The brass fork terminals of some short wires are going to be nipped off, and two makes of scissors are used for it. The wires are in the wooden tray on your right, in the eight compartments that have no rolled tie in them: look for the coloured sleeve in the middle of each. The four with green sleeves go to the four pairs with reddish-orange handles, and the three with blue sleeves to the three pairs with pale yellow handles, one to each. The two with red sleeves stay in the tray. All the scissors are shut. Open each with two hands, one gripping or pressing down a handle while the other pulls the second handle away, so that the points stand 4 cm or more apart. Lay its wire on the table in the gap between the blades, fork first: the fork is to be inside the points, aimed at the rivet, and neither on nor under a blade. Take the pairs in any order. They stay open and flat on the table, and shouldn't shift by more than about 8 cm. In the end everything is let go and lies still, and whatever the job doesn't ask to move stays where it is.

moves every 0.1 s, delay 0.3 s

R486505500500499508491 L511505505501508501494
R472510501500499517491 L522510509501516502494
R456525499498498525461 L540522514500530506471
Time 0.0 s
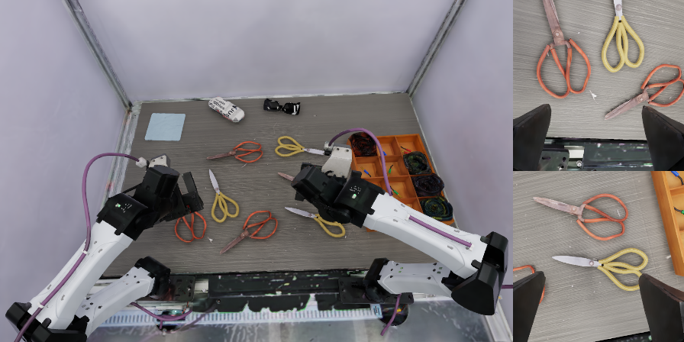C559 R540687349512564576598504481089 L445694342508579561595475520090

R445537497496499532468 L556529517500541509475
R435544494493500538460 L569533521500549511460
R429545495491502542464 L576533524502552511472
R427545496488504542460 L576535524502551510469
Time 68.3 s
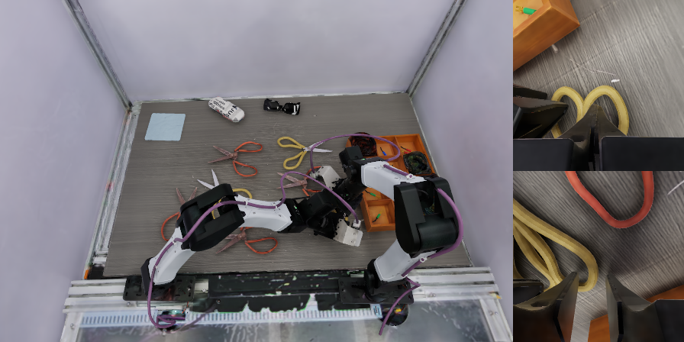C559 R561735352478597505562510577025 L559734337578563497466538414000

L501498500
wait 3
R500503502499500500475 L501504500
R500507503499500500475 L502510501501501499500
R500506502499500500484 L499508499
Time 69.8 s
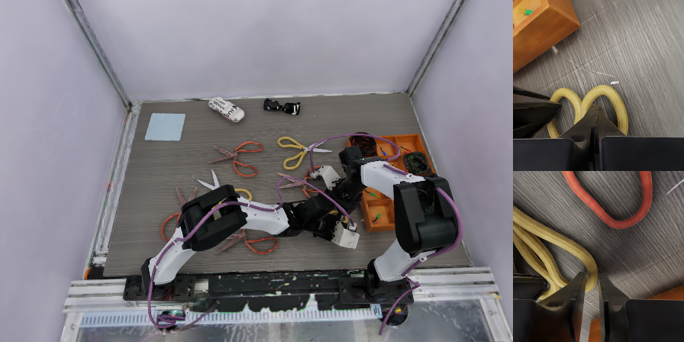C559 R561735352478597505563510577011 L559734336582558498468542415000

R500497502 L465503480497499506500
R500498501500499500490 L468504485496499507500
R500499500 L472506489496498507500
L482502493497499506500
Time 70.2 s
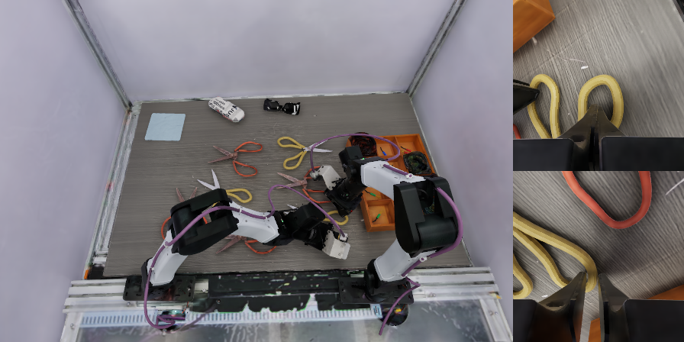C559 R561735352478597505563510577011 L552734330581558498467543416000

R501498500 L488498495497499506500
L490497496497499505500
L491497496497499505500
L492497496497499504500
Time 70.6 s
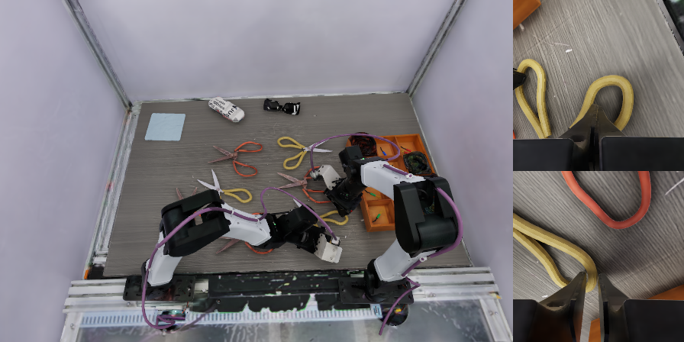C559 R561735352478597506564510577011 L546734328580560497466542416000

L493497497498499504500
L493497497498499504500
L493497497498499504500
L494497497498499503500
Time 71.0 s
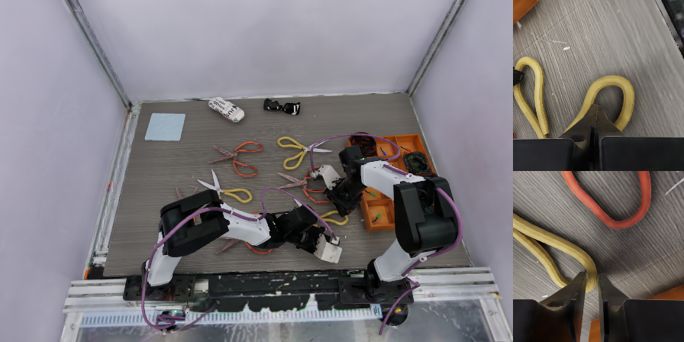C559 R561735352478597506564510577011 L546735328579561497466541416000

L496498498
L499497499
L501497500
L502497500
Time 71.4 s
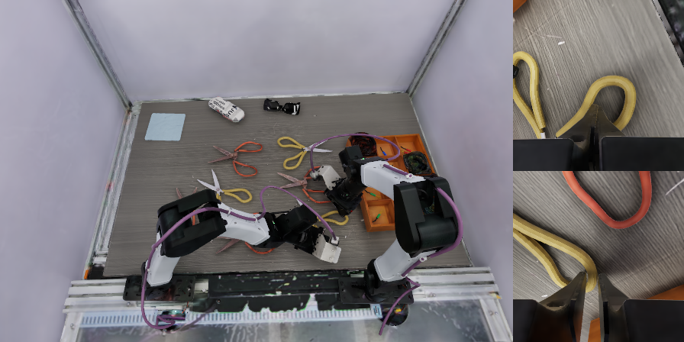C559 R561735352478597505563510577011 L544735327577563496465538415000

L503497501
L503497501
R499499501 L503497500
R499499502 L503497500
